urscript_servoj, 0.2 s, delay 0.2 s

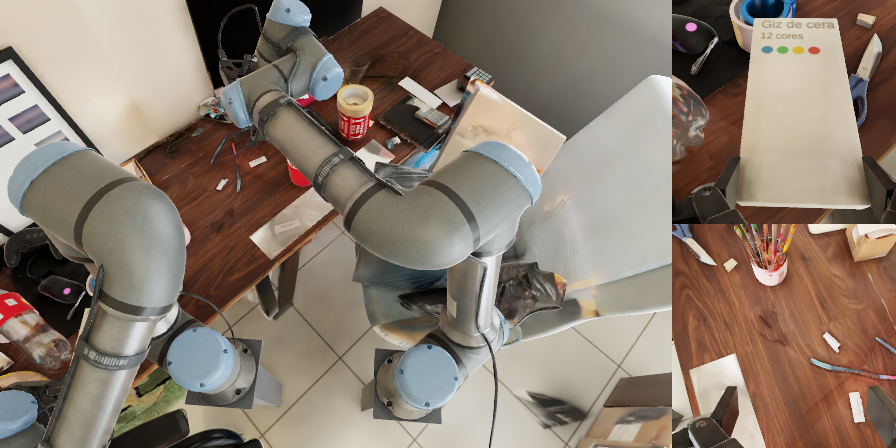R joints -48 -111 -76 -75 117 -75, 511 212 298, -22 42 -88, 89 46 0, 87. L joints 63 -77 -137 -93 69 152, -41 499 112, 66 6 -75, 13 -99 3, 79. Camera -95 -39 1032, 46 2 -89, 7 -100 2
servoj([-0.8446, -1.9435, -1.3342, -1.3089, 2.0508, -1.3138]) # right
rq_move(2) # right
servoj([1.1023, -1.3478, -2.3906, -1.6276, 1.2047, 2.6474]) # left
rq_move(26) # left

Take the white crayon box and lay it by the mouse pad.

rq_move(0) # right
servoj([1.1393, -1.3522, -2.4044, -1.6121, 1.2145, 2.6591]) # left
rq_move(141) # left
